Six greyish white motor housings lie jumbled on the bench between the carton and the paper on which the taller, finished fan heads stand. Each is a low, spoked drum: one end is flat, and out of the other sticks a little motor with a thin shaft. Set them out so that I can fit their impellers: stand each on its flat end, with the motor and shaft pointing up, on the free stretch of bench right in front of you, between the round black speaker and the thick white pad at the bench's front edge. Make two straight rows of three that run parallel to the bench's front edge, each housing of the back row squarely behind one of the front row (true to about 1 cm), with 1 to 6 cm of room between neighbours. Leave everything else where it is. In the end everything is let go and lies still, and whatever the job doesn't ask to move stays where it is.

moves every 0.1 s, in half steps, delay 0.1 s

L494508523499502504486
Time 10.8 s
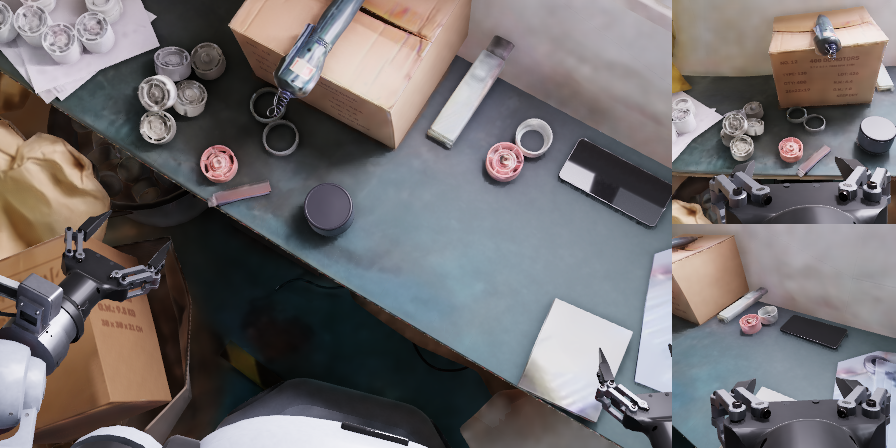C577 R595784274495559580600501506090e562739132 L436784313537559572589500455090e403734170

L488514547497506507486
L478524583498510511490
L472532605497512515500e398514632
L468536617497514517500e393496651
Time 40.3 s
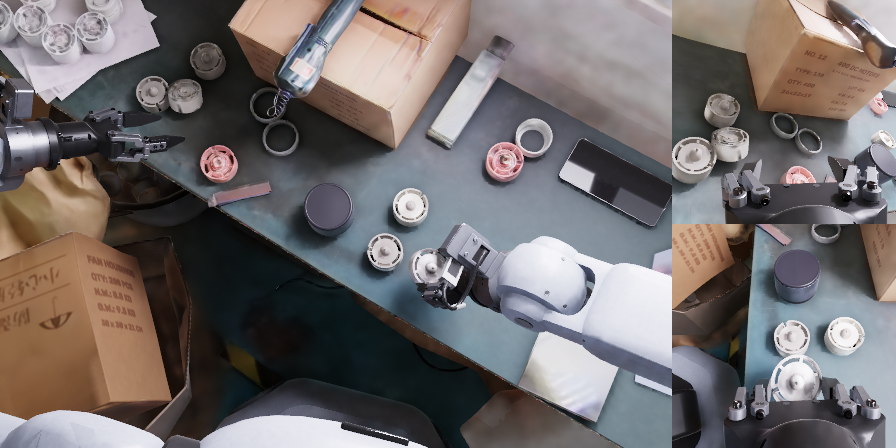C577 R532810302472593522553496585054e626699251 L438809357578555530559451436075e373728253

R517536493487502474490e422436597 L424520562525518540500
R512536498491502483490e439460570 L432532561525516538500
R511534504496500491490 L442540559525516536500
R508530501 L470544538517512527500
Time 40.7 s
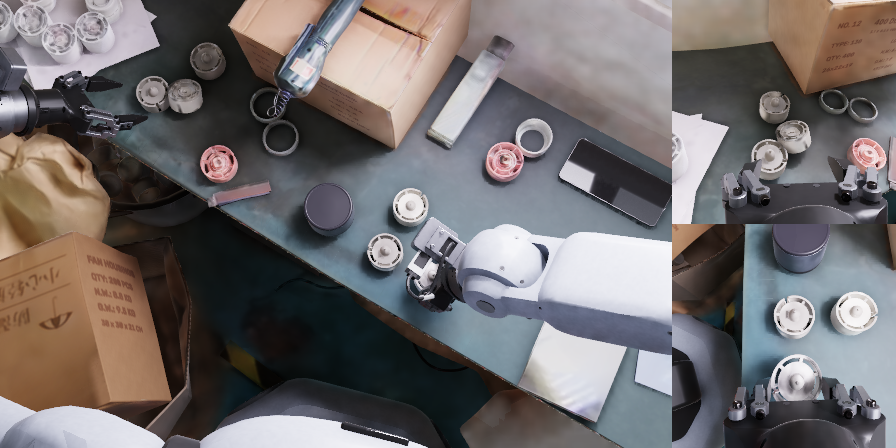C577 R535817300486598515553495585053e614688268 L423815369563570532559483421075e375728260

R502526500e474488525 L496538523512506520500
R502516500e477482520 L503522508506504509500
R506504501 L508504501
hold
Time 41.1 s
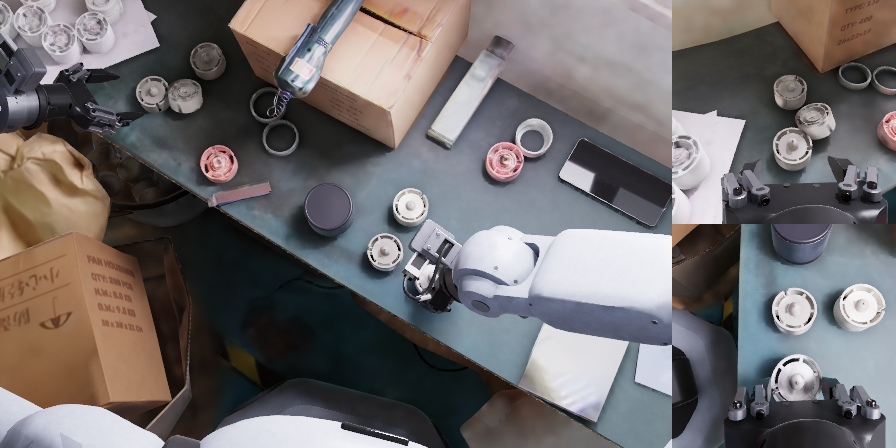C577 R535822300487598514553494585053e610688271 L421821373556575535557496418075e377730262

hold
hold
R500506498 L509516506499500508500
R502512498 L523530514500500514500
R502514498e473478521 L535532516502502510500
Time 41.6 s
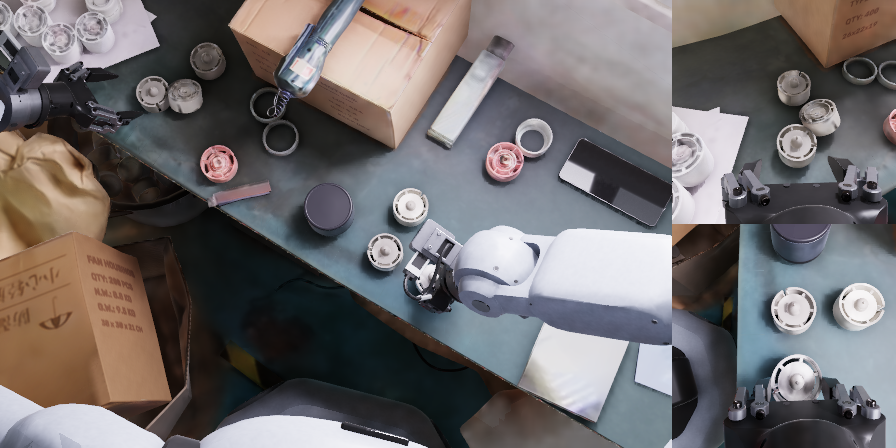C577 R535822300487598514553495585053e609687272 L421824374553577535557498418075e378731263

R502510498e464468527 L531532515501502506500
R506504501502500498521 L519526513
R504502501500500498521 L512520510
R500500500500500500518e469470518 L503510506500498500460
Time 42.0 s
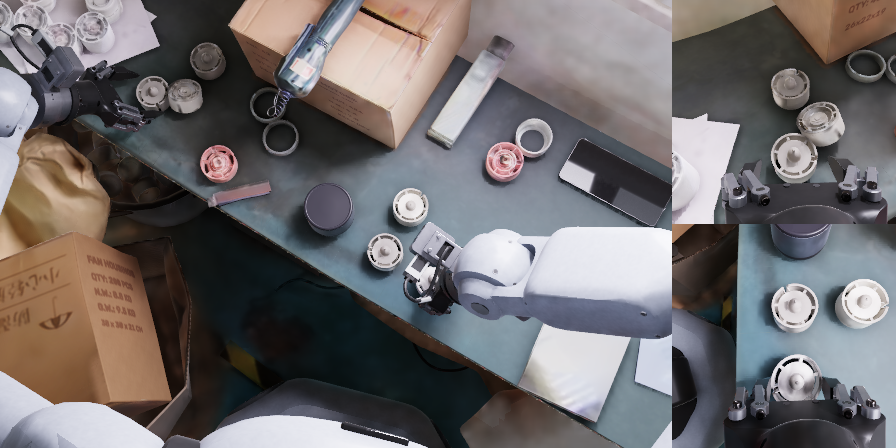C577 R535824300487598514553494585061e605683275 L427829377550579535556501417075e382735266

R502498500500500500506e463462519 L500504502500498500460
R508478499 L498502500500500500460
R503458493 L498502500500500500460
R521426492 L497484496500500500460
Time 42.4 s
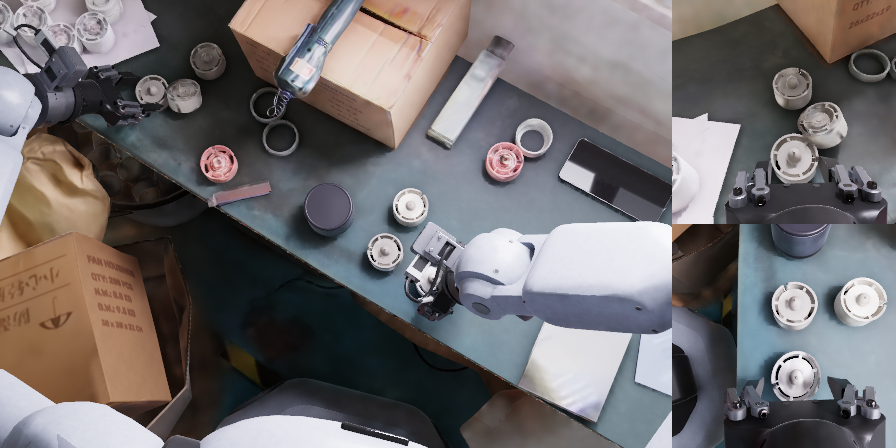C577 R536821299488598514553494585072e603677275 L427830377550579535557501418052e382735266

R544406486e513390449 L496466491500500500460
R582418481502500500507e523388427 L501430482
R612436476502502500507 L507408470
R627454469500504500505 L546416451502502498490
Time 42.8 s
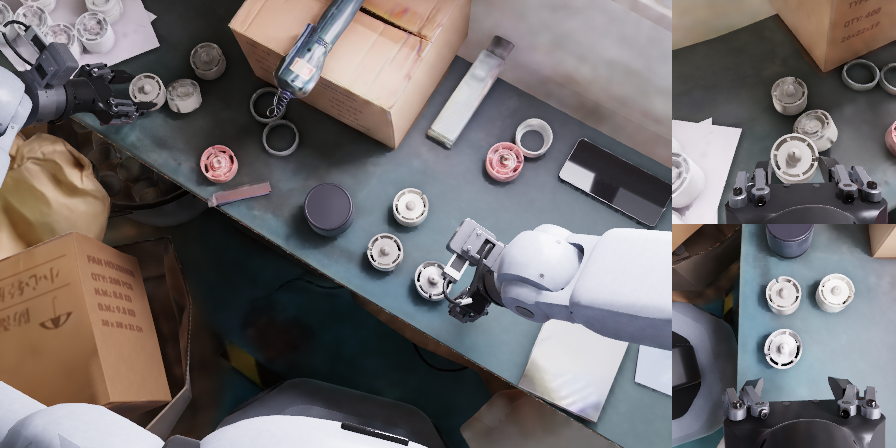C577 R548805296487598515552494585076e609661263 L426821374550579535557500418052e378730263

R627460471 L581436433501504496490e465460453
R627466471e525442402 L609464416499506496490e477476459
R629466473e516448406 L612472421499504496490
R632466474 L615482418499504496490
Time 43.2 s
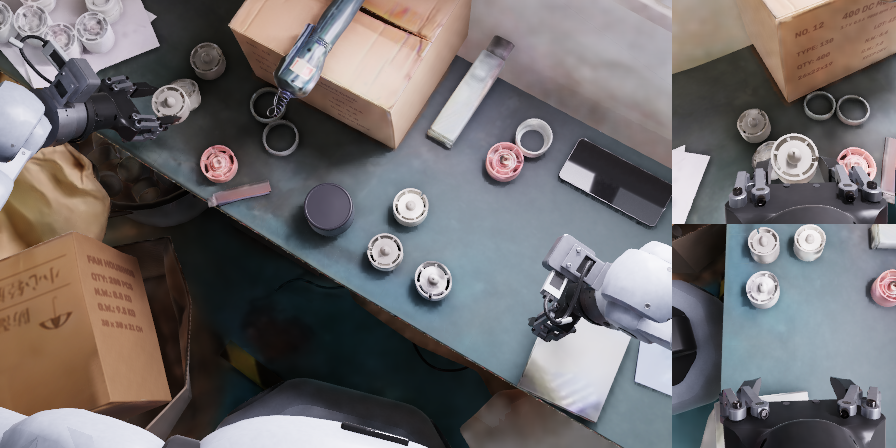C577 R574798290487598514552494585079e619651241 L441809363551578536557500418052e371722255

R630466479 L614486423501504496490
R601470484 L618488422499504496490
R577476490e517500434 L621486426499504496490
R540484495e519512450 L624484431501504494490
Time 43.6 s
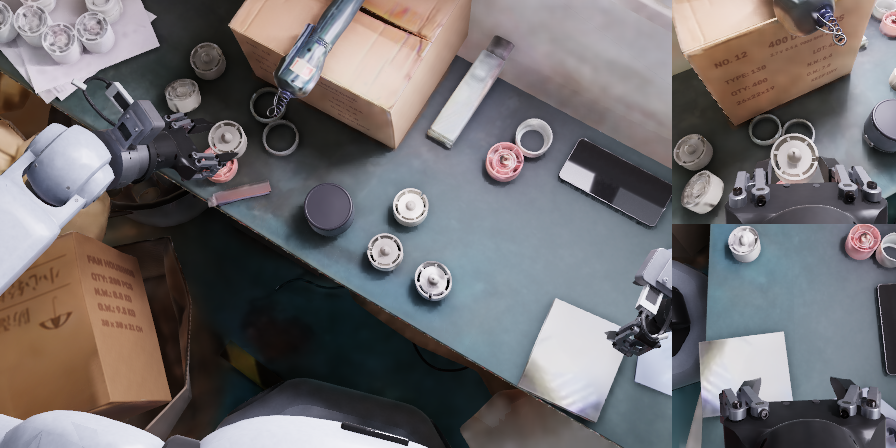C577 R596793285488598514552494585079e622646225 L463807348553577536557499418052e371724252

R513490502 L624486433501504494490e521544506
R500492502 L625488437499504494490e529552515
R498492502 L628484443499504496490
R498492502e509510484 L631484448501502494490
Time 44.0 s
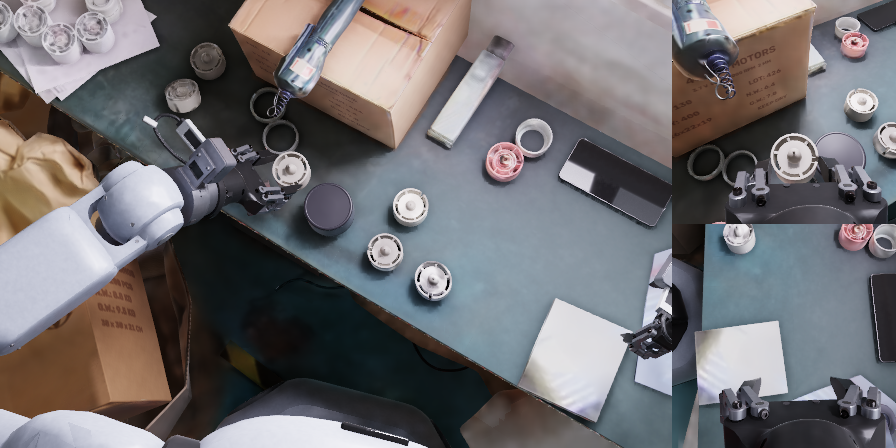C577 R599792285488598515553494584079e625649219 L487805336555576536556498417052e376733254

R500492500e511514480 L629484450501504496490
R498494502 L630488452499504496490e550516589
L629486459501506496490
L629490459501506496490
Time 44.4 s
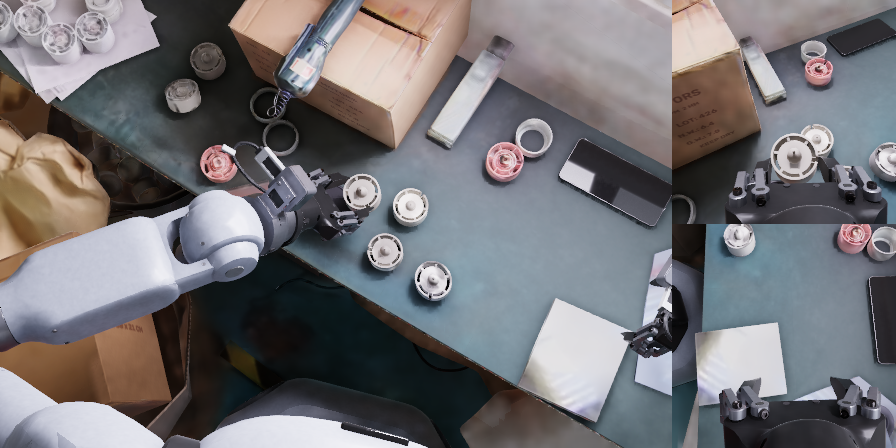C577 R599791285488598515553494584079e626650217 L513803327557574536556496417052e386739268

L627498459e589544567
Re512518486 L621520462502502498490
Re512518488 L616540465501502496490
R497498505 L575566474
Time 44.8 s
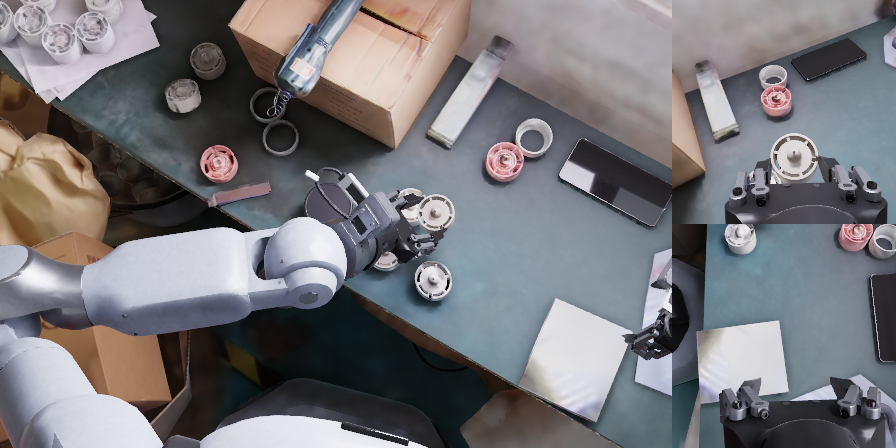C577 R599791285488598515553494584079e626651216 L539804320560572536554496416052e403749280

L538580485e534508518
L509570494e512488524
L500546502
L499520504
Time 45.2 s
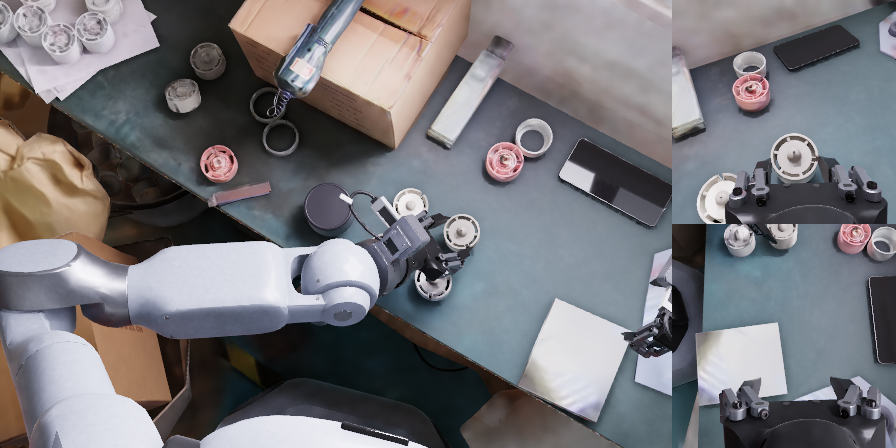C577 R599791285488598515553494584079e627651215 L547816317561571535554495416052e412753283

L500506500e499494506
Le497492507
hold
hold
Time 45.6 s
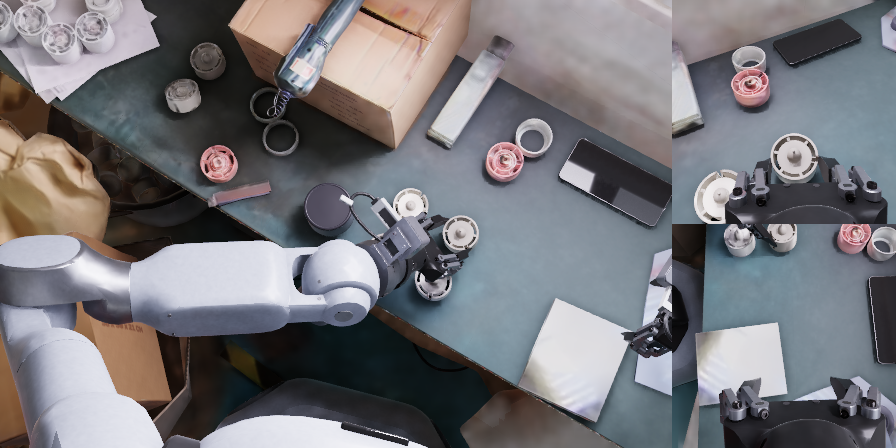C577 R599791285488598515553494584079e627652215 L547818317560572535554495416052e412752284

hold
L498504502502500498490
L498510502
L496516499
L497516496e502482520
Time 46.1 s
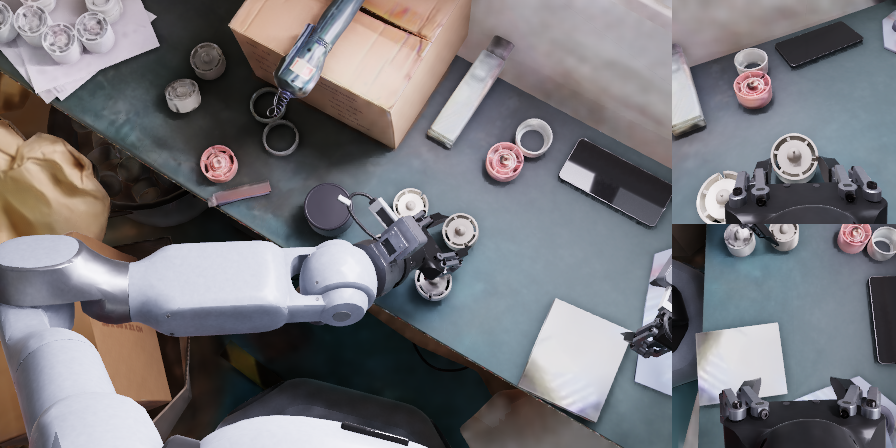C577 R599791285487598515553494584079e627652215 L547819318561570536554496416052e412752284

L499514496e502478524
L498512502
L498512502
L498514500
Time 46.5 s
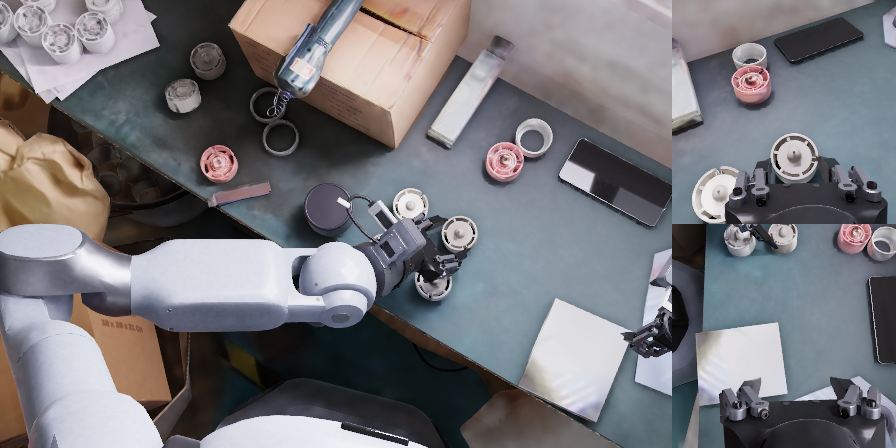C577 R599791285487598515553494584079e627652215 L547820317562570536554495416052e412750287

L500500500
L500500500500500500490
hold
hold
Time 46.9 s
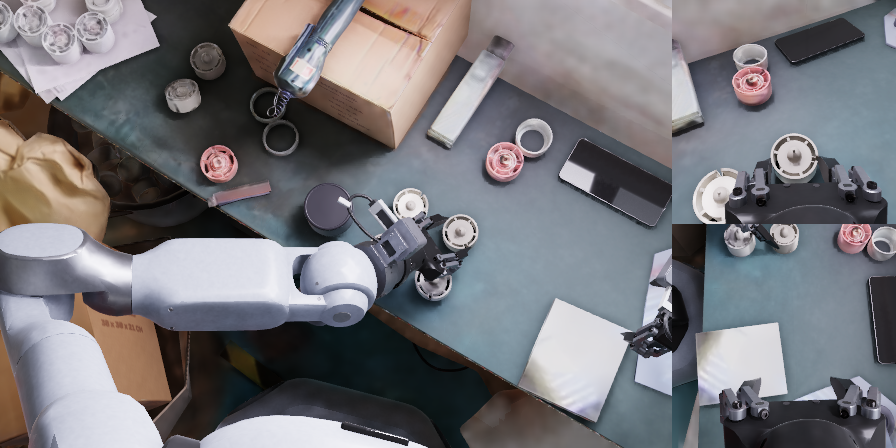C577 R599791285487598515553494584079e627652215 L547820318562570536554495416052e412750287

L499504496
L500504498
L497504494
L495502493498500502490
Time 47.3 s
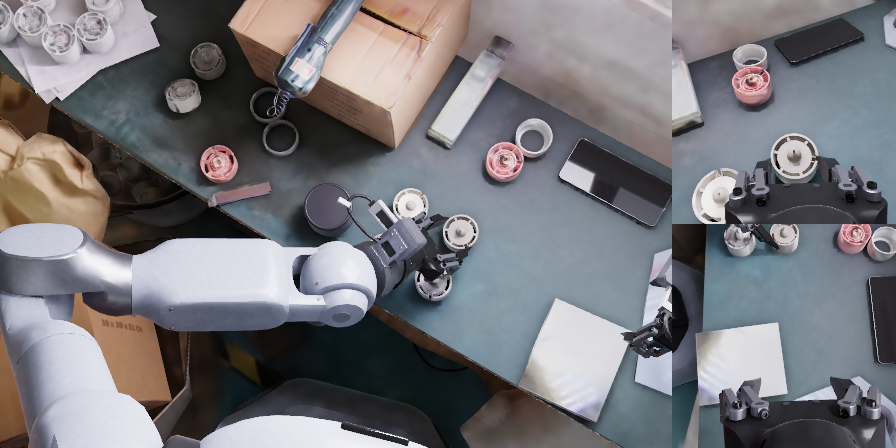C577 R599791285487598515553494584079e627652215 L547821318562570536554495416052e412750287

L497500492498500502523
L499500494498500500523e503484518
L490472492500500500520e491474518
L481442493502500500507
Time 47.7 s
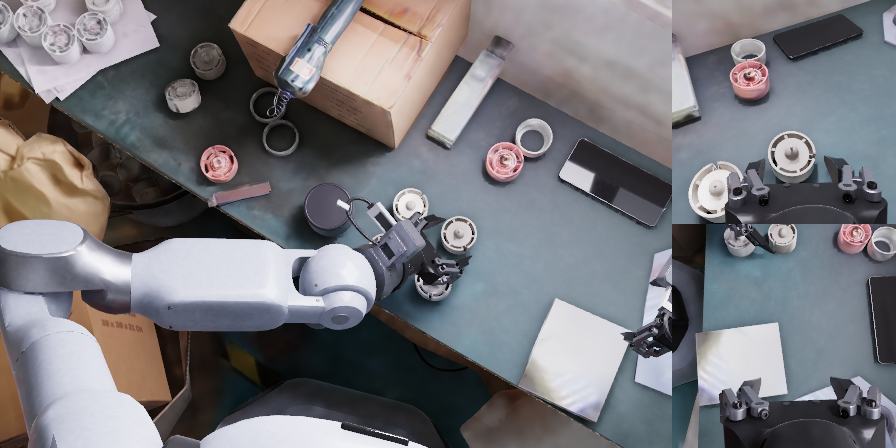C577 R599791285487598515553494584079e627652215 L546821316561571535555494416070e411748287

L449426501501490496500
L416424517501480494500
L394454531501476494500
L387478540501476494500
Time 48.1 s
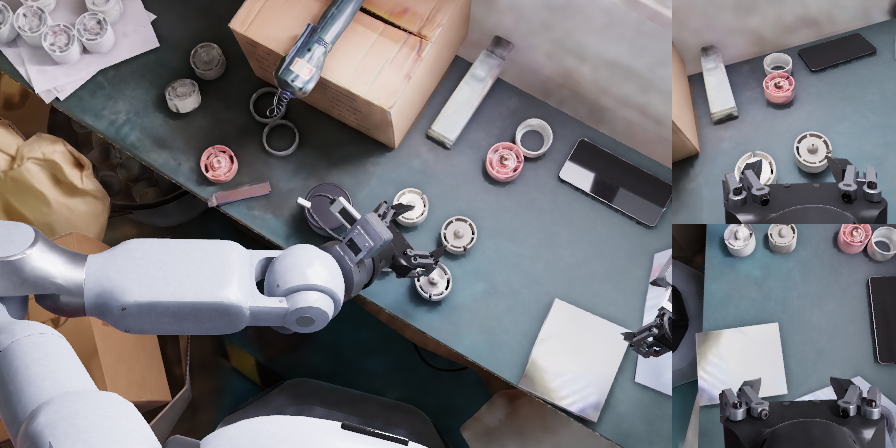C577 R599791285487598515553494584079e627652215 L532808319559569542563494422073e399740284

L379498548501476494500
L380502554501476494500
L378510554501476496500
L378510556501476496500e445454443
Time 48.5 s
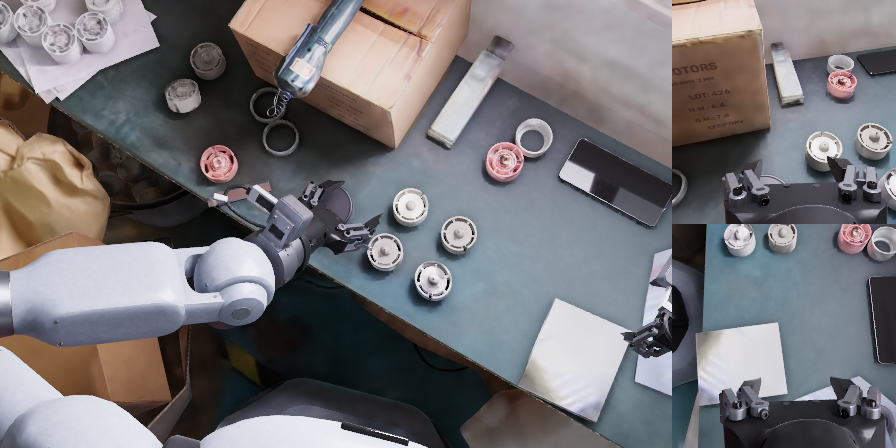C577 R599791285487598515553494584079e627652215 L507807330554566552575491434073e383729275

L376514557499476496500e452458446
L374512559499474494500
L375512561501474496500
L374512559501474496500
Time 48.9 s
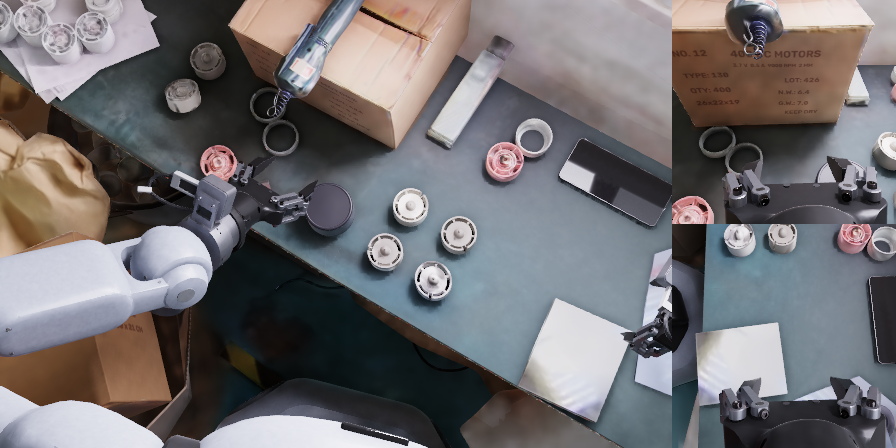C577 R599791285487598515553494584079e627652215 L483809341547564561585487449073e374719265

L374512559501474496500
L373512561501476496500
L375516561501476496500
L373520563502474498500e491490481
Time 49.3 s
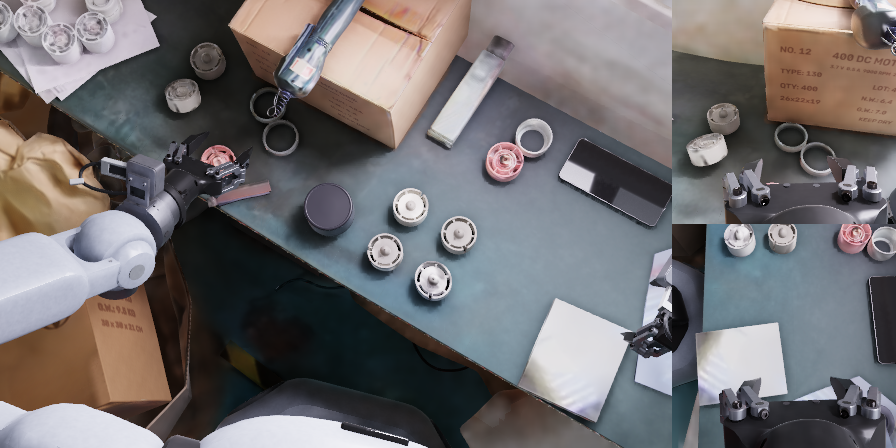C577 R599791285487598515553494584079e627652215 L458811353538562569592483465073e370711261

L389530560500476498500e498512486
L403536560499478496500
L445538546501484496500
L477538532502488500500
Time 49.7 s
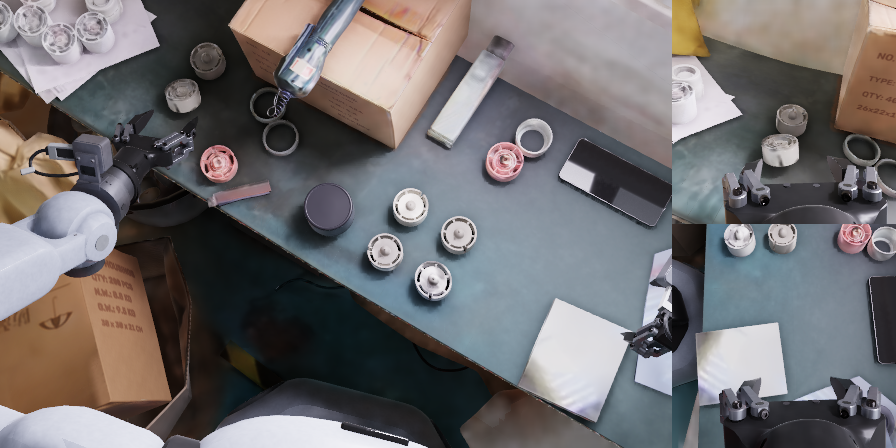C577 R599791285487598515553494584079e627652215 L437817365528561574596481479073e369712259

L498524513
L499506504
L496500503
hold
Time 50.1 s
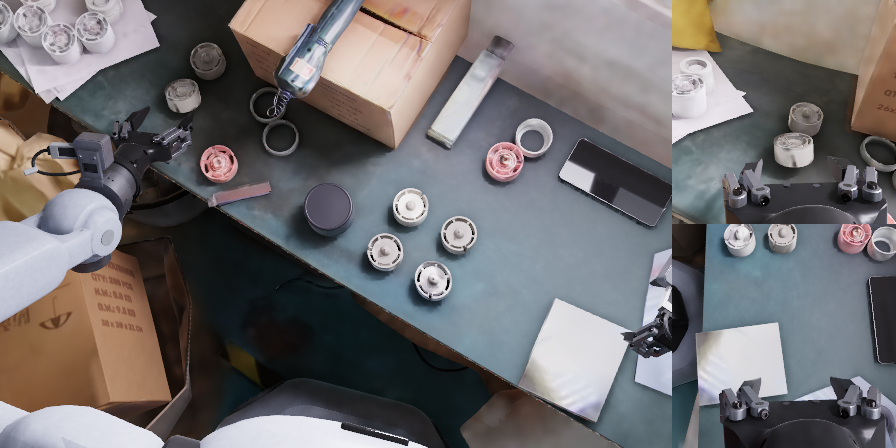C577 R599791285487598515553494584079e627652215 L436821368526560576597480483073e371717260

hold
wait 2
L505510517498502500500
L512522532
L514524542500500502500
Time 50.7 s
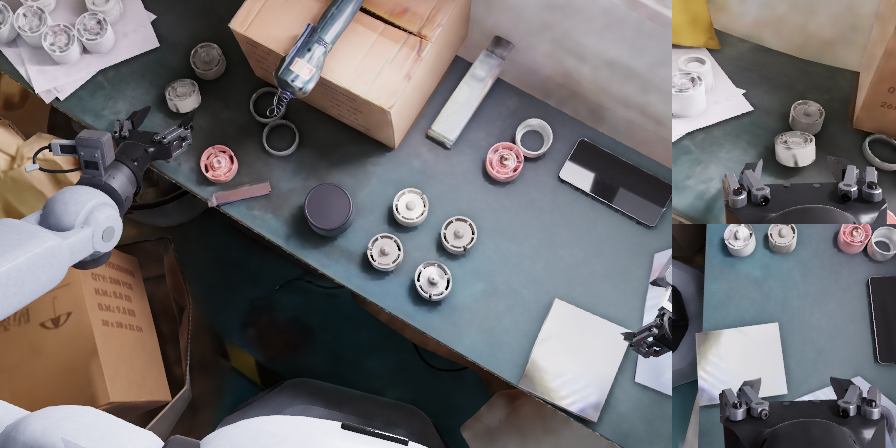C577 R599791285487598515553494584079e627652215 L437823369526561575597481483073e372719261

L511526541
L508520531
L504514524
L502508514500502500460
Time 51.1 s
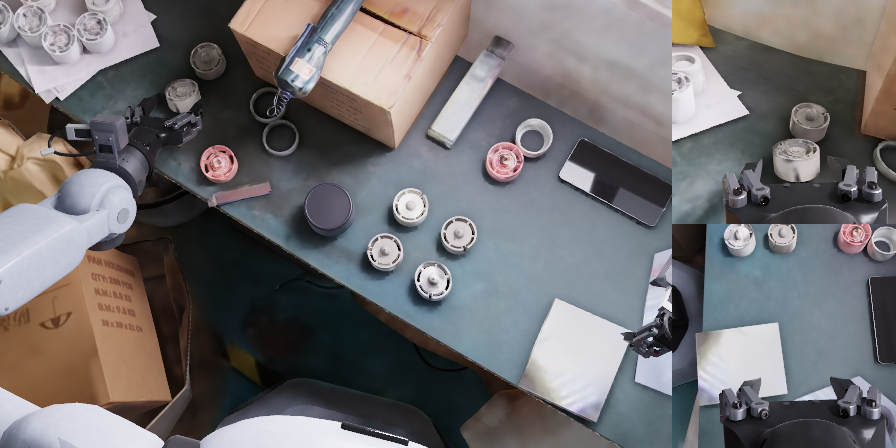C577 R599791285487598515553494584079e627652215 L439828376525561575597482483073e376725264

L501502506500502500460
Re505510495 L498500502498500500460
Re505510495 L502500502498500500460
R481500505505502507500 L501484494500500500460
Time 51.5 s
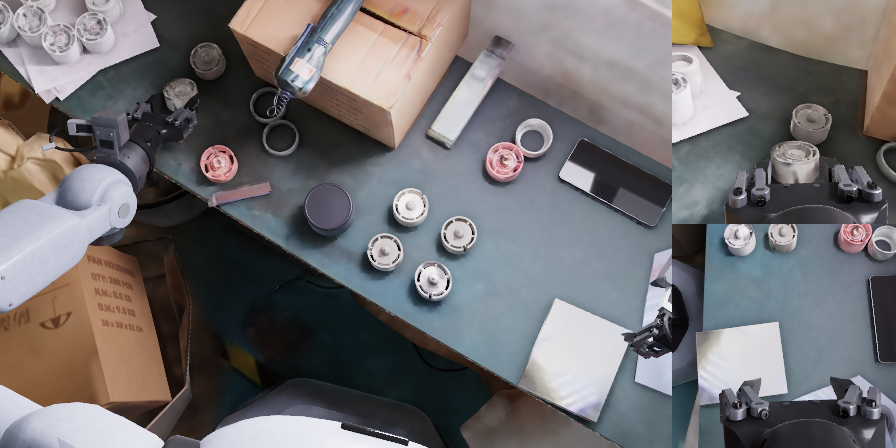C577 R599791285488598515553494584079e628653214 L439829377526562575597482482052e376726264

R461502511511504514500 L501468486500500500460
R428502517519506527500 L506448477496500491490
R407502523525508536500 L511434470493500483490
R396502523525510540500e539606424 L531428456489502472490
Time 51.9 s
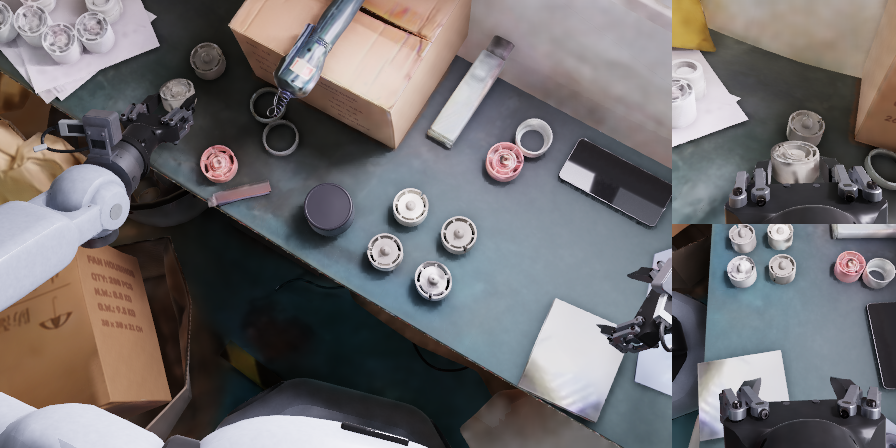C577 R589791289475593526557493582079e631660208 L439821374527562574596477483052e373720262

R394504523525512540500e534620427 L557428443484502458490
R389500526528510542500 L576442438482502455490
R390500524529510539500 L584454438482502455490
R394504523527510540500 L594466436480502455490e495498483
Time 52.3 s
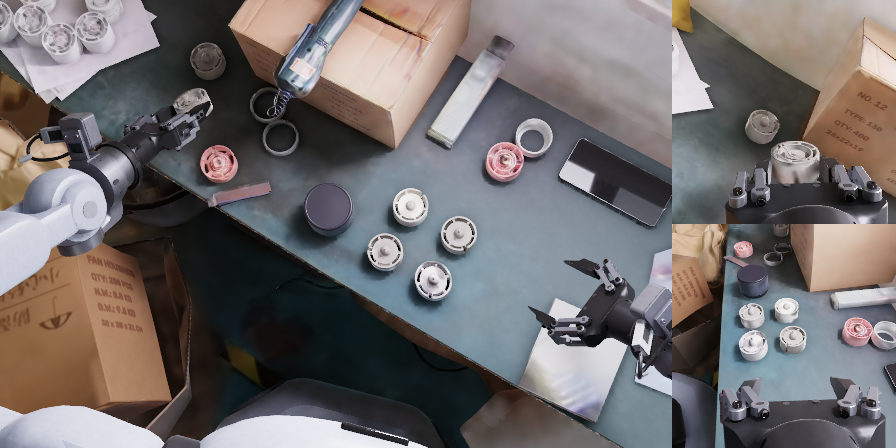C577 R567791295452575547565494576079e637679199 L450808364545559567585448488052e369710258

R392506519525510540500 L594472436480502455490e497510484
R396510521525510538500e502542613 L599474438481502453490
R396512519523508541500e495572619 L597478438480500455490
R399512524523508539500 L597478440480500455490
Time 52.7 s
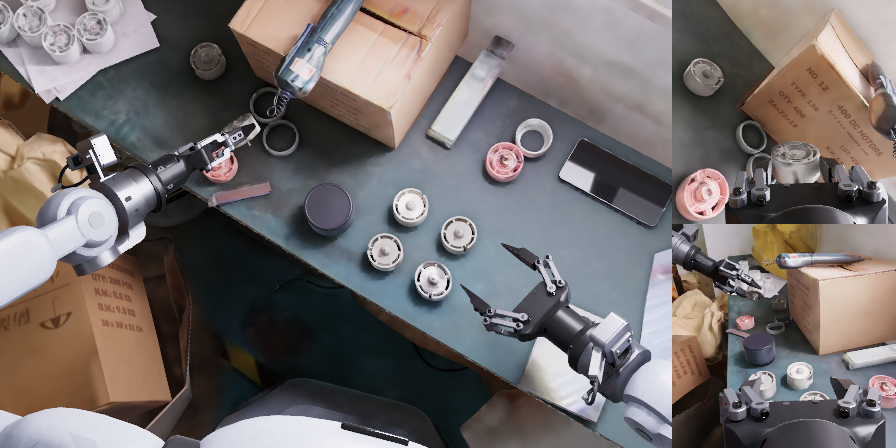C577 R545790302439545565572499569079e638689216 L469802352564549559562422497052e368712256

R400512530525508538500 L599476438481502453490
R407510535525508536500e465640567 L597480438479502453490
R418512543522508535500e461648529 L596482436479502453490
R449506544519508527500 L597480438479500453490e522578476
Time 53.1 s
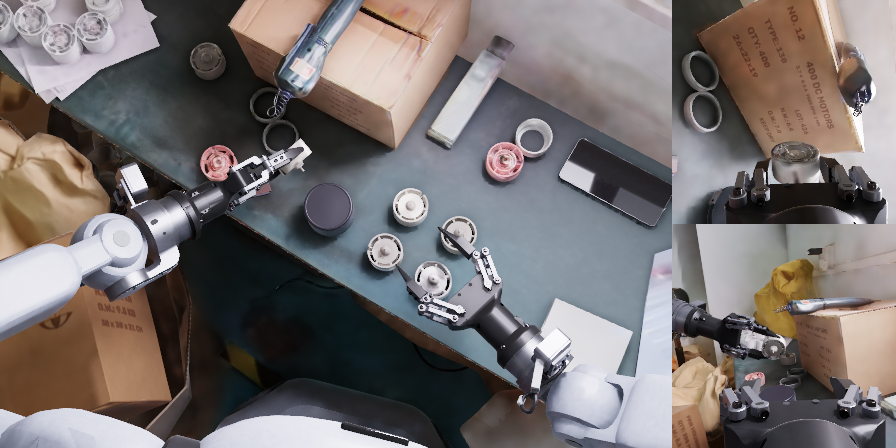C577 R524790309434514574575507565079e632711236 L489797340578532553532406509052e371720255

R470506536513506516500 L595482438479500453490e529586468
R492504522507504507500 L582480449482500458490
R499500508e502528463 L572484457483500464490
R505500503e505518460 L551488468487500474490
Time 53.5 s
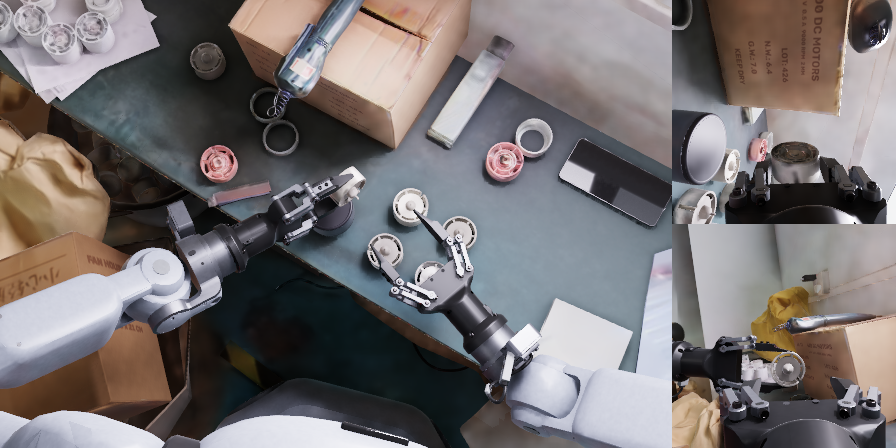C577 R518791314436501577576511564079e628728235 L507792329585513550501402522052e376735251

R507502503 L534494476491500481490
R504500501 L514498489496500491490e510520486
Re504502487 L507502493e504510489
Re503504485
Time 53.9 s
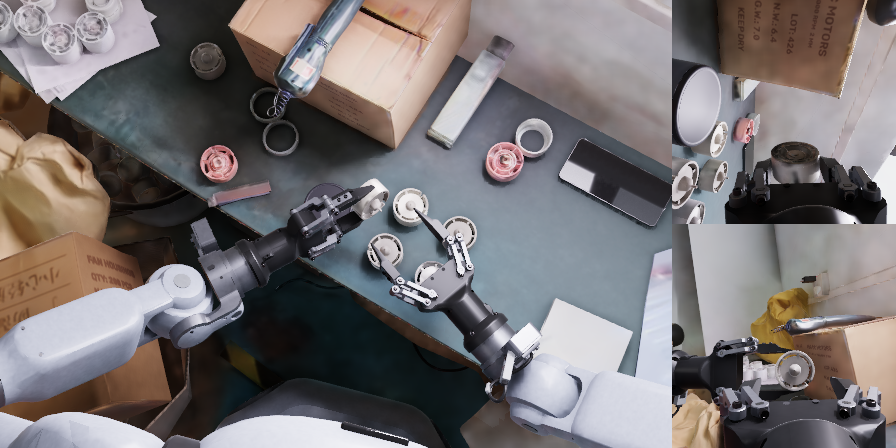C577 R518791314436500577576510564079e628730231 L513791325587505550491404527052e379742249

hold
hold
hold
hold
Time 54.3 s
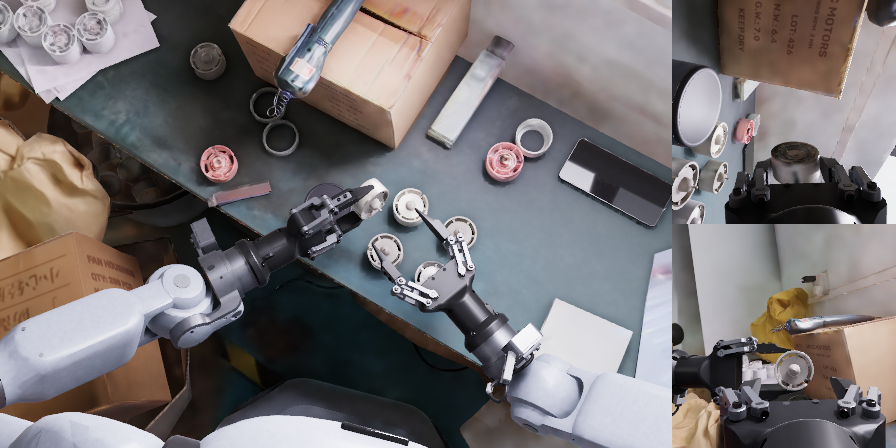C577 R518791314436500577577510564079e628730230 L513791325586505550491404527052e380742248

hold
hold
hold
R487502517
R471506534498498500500
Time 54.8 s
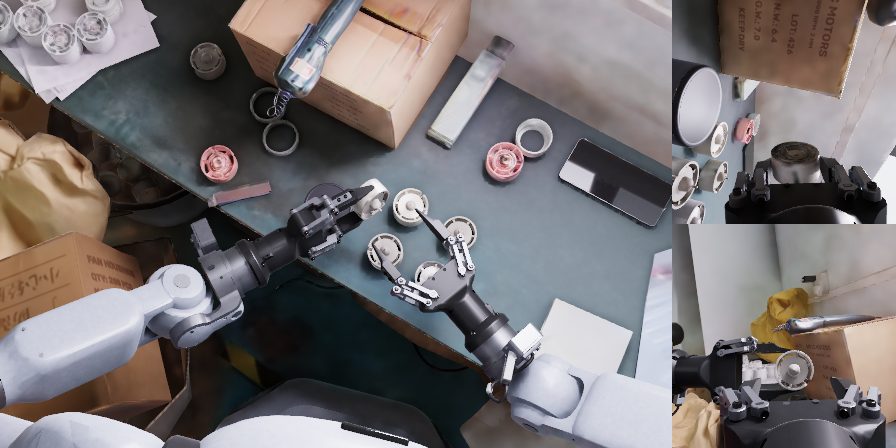C577 R518791315436501577577510564079e628731229 L513791325587505550490404527052e380742248

R465502541e481534505
R469500542e481540493
R477500532
R482498526
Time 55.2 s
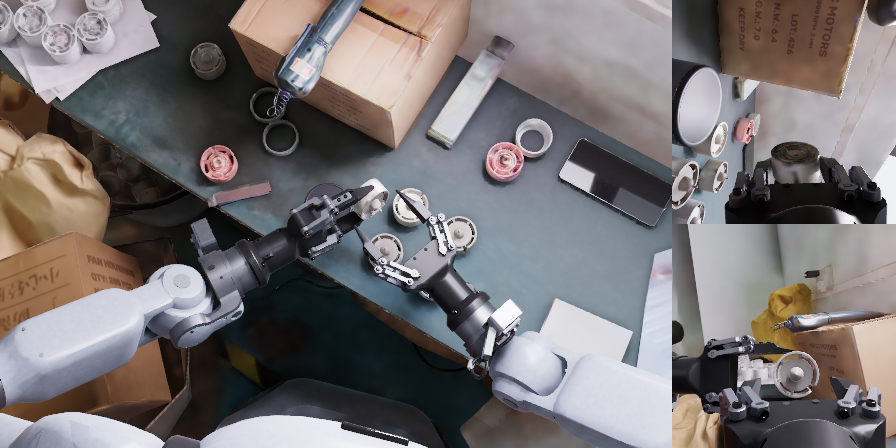C577 R511792322435501576576510564079e625736231 L513791325587505550490404527052e380742248

R490500514500500500460
R497500507500500500460e496520478
R501500504500500500460e497522470
R500500500500500502460
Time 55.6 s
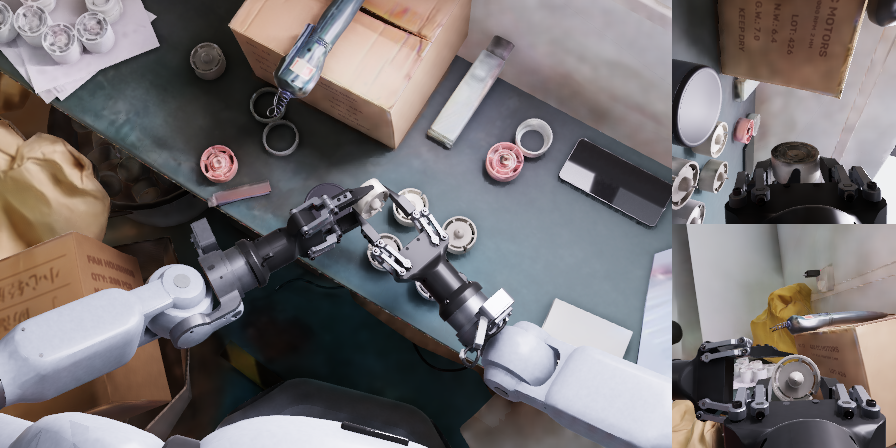C577 R510792325435501576576510565053e623739231 L513791325587505550491404527052e380742248

R500500500500500500460
R500500502500500500460
Re496514480 L498498500500500500525
Re495518474 L498498500500500500525
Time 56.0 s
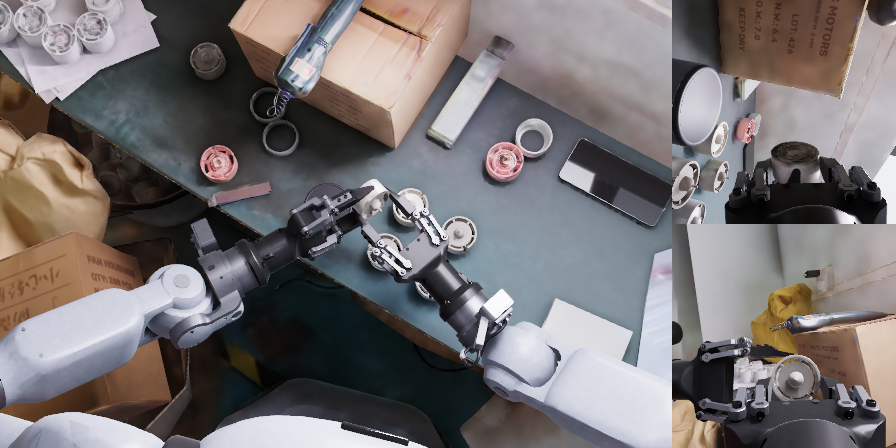C577 R510792325435501576576510565053e623740229 L513791325587505550491404527053e379742248

L477498486500500502522
L452496472502500502507
R517500495493502495490 L429504478513506514500
R534500488486504490490 L419510490523512526500
